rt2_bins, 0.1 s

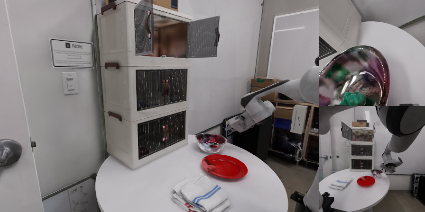R 509 -440 125, 68 35 -64, 1 -88 -48, 43. Camera 42 605 532, 71 -66 -23, -68 -73 -1

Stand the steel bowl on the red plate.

0 130 126 128 129 129 126 114
